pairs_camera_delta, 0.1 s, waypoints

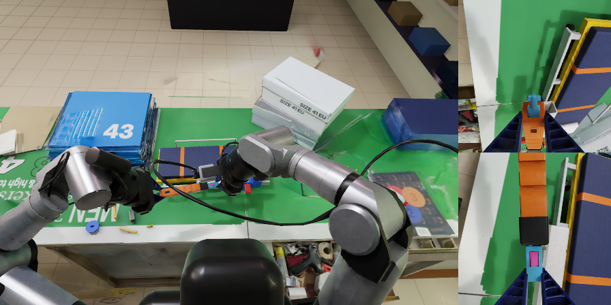R -37 99 834, -48 43 77, -23 -90 36, 15. L -203 123 785, 26 29 92, -25 -90 35, 23. Camera 922, 4 -59 -81

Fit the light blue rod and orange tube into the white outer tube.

R: position x=-5 y=-1 z=-1 rotation rx=-0.2 ry=-0.2 rz=+0.1 grip=-15 | L: position x=+0 y=+1 z=+0 rotation rx=-0.3 ry=+0.1 rz=+0.1 grip=-23
